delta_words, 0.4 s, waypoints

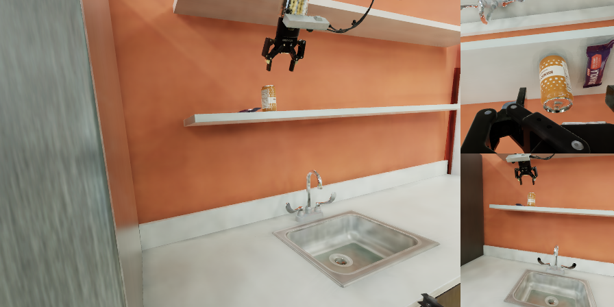R 189 -173 832, -14 88 45, -96 0 -29, 87. Camera 591, -1 13 99, 100 6 0

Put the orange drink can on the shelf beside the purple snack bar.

R right 3 down 1 near 6 tipaway 0 close 1
